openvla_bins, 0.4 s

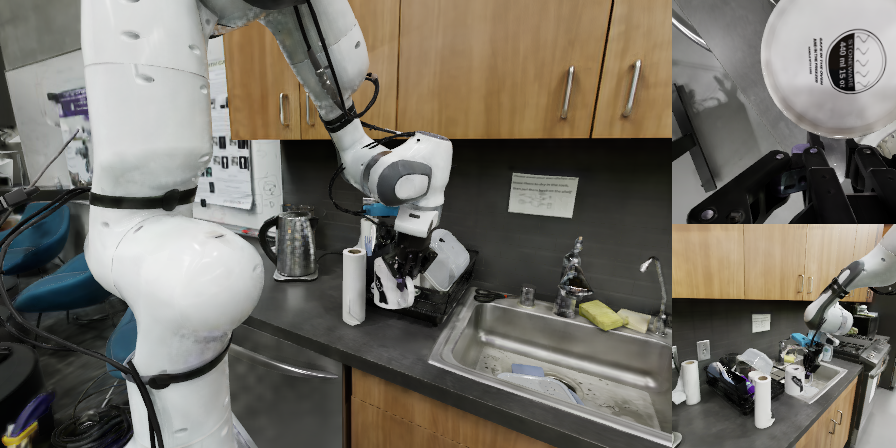R 157 139 793, -8 89 45, 93 -9 36, 17. Camera 516, -1 -97 -25

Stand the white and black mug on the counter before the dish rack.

128 163 137 127 128 128 1
